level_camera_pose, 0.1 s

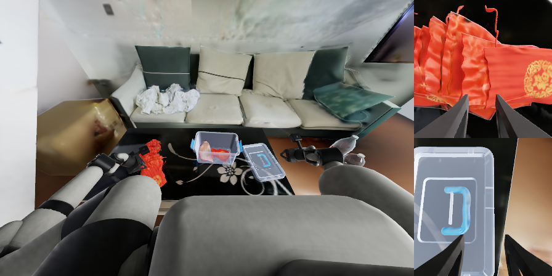R 457 550 406, -11 79 60, 98 0 18, 40. L -363 587 355, 27 91 31, 61 9 -79, 27. Base. Camera 687, 0 71 70, 100 0 0
R614637351489579560598500518040 L409647339527591531561509421027 B500500500

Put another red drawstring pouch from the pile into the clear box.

R614637351489579560598500518039 L409648339526591531561509421027
